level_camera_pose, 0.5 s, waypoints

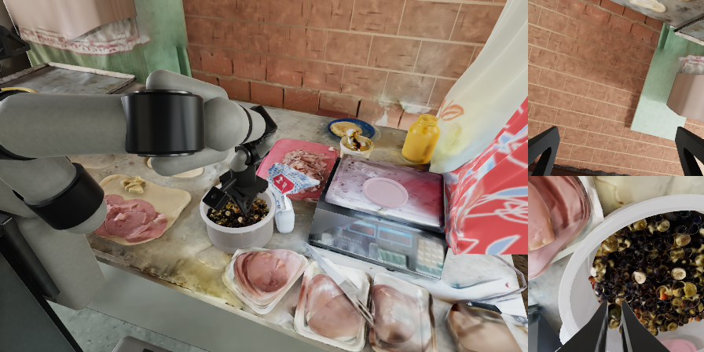R -47 553 589, 0 100 1, -76 -1 65, 10. L -612 238 807, 26 35 90, -94 29 16, 89. Camera 681, 0 61 79, 100 0 0
R488638397500600501424499565010 L347559452526535590406529516089

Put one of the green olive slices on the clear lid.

R496616398510599505433503574009
